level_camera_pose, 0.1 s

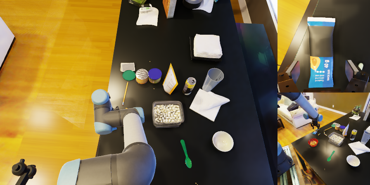R -174 1054 375, 1 100 1, 93 -1 37, 66. Camera 1116, 0 89 46, 100 0 0
R457763344501600501593499537066

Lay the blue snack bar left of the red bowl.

R456764345500600500593500538066
